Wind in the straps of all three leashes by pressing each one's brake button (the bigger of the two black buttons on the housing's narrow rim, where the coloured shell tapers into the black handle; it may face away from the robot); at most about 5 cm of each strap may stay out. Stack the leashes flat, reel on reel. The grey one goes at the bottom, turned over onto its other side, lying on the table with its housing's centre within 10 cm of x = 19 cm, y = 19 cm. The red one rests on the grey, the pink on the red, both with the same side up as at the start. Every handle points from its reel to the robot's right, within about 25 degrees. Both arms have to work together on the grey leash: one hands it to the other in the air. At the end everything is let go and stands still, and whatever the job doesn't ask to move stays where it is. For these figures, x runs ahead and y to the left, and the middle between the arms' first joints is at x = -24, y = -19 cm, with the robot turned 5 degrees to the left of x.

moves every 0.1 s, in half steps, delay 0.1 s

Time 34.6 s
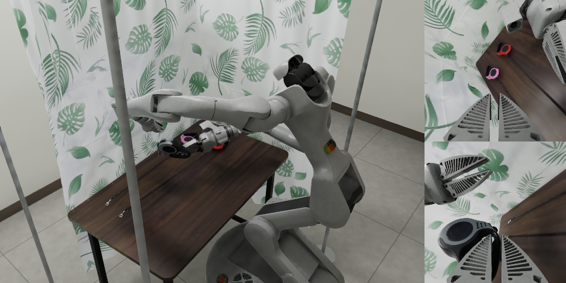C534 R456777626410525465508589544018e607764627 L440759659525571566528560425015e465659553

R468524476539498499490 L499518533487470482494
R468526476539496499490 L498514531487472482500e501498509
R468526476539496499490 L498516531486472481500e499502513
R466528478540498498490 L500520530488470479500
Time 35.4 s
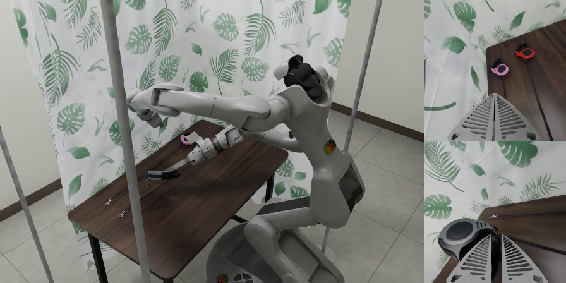C534 R445792612413545480507551586018e601763628 L439766672518577562570534437000e466657560

R465518476539498499490
R463520473540498498490
R463516473540498498490
R463510473539498499490
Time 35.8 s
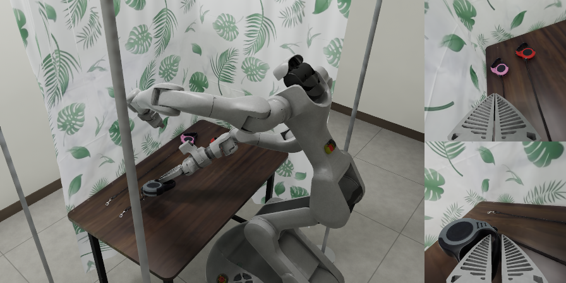C534 R439798605415551491506526597018e594762626 L439766672518577561571533438000e466658561

R475512476536498499490
R484514482535498497490
R510526497520500498490
R530534510507500500490
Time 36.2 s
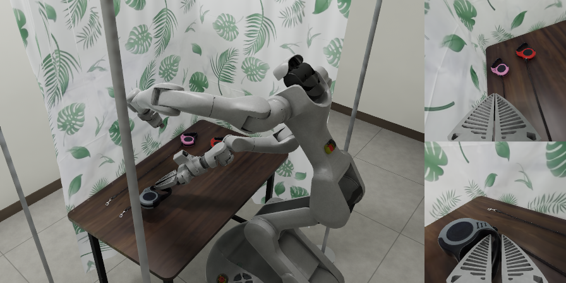C534 R436802599415553502504502600018e589760624 L439766672518577561571533438000e466658561

R544542520
R542538514e548512505
R537532513e541508502
R521518509
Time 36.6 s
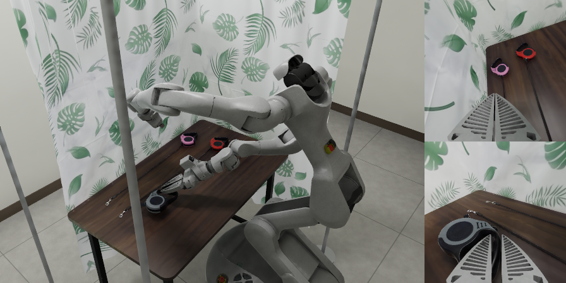C534 R443809601416553503503500600018e595762625 L439766672518577561571533438000e466658561

R514514512
R513512511
R514514509
R510512507
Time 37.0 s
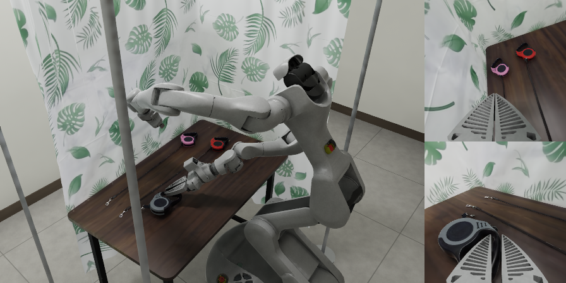C534 R446812602416554503504500600018e599763626 L439766672518577561571533438000e466658561

R508508504
R508508504
R505508504
R504508505
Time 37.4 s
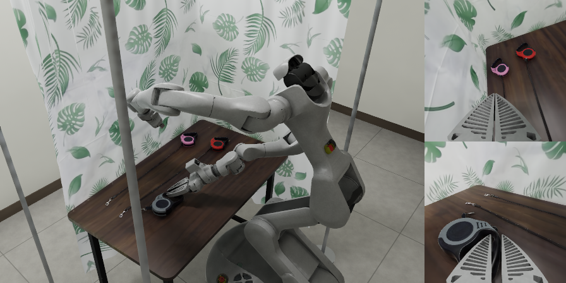C534 R448814603416554503504500600018e601763626 L439766672518577561571533438000e466658561

R501510504
R500510503
R500506503
R502506503
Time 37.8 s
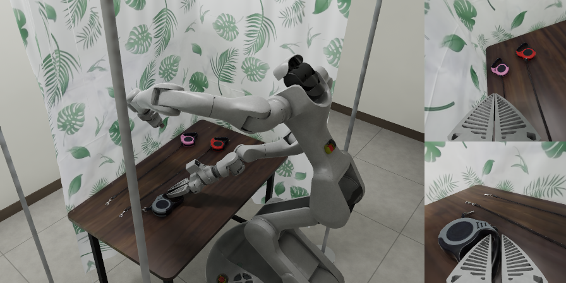C534 R448815603415553503504501600018e601763627 L439766672518577561571533438000e466658561

R502506503
R502506503
R502504503
R502504503
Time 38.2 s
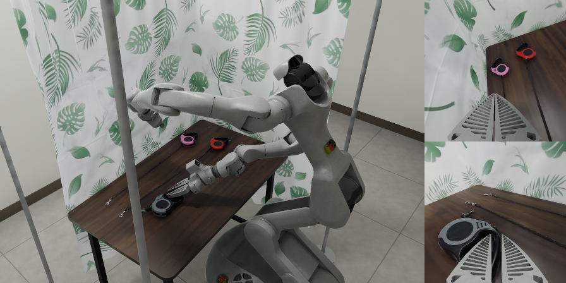C534 R448815603415553503504501600018e601763626 L439766672518577561571533438000e466658561

R502504503
R502504503
R502504503
R502504503
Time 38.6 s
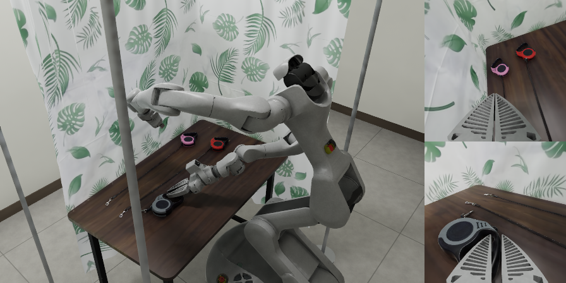C534 R448815603415553503504501600018e601763626 L439766672518577561571533438000e466658561

R502504503
R502504503
R502504503
R502504503
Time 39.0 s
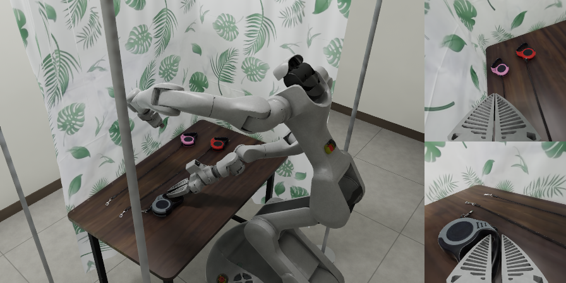C534 R448815603415553503504501600018e601763626 L439766672518577561571533438000e466658561

R502504503
R502504503
R502504503
R502504503
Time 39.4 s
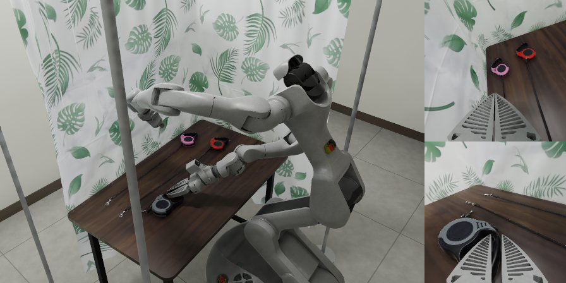C534 R448815603415553503504501600018e601763627 L439766672518577561571533438000e466658561

R502504503
R502504503
R502504503
R502504503
R502504503
R502504503
R502504503
R502504503
R502504503
R502504503
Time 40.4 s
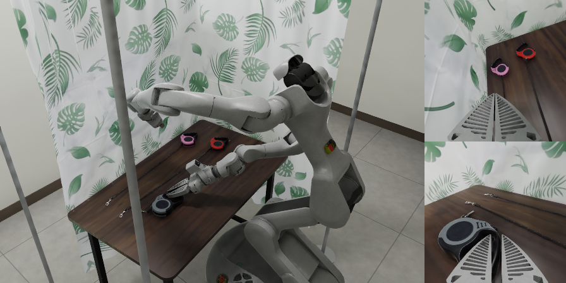C534 R448815603415553503504501600018e601763627 L439766672518577561571533438000e466658561

R502504503
R502504503
R502504503
R502504503
R502504503
R502504503
R502504503
R502504503
R502504503
R502504503
R502504503
R502504503
R502504503500500500519
R502504503500500500519
R502502503500502500517
hold
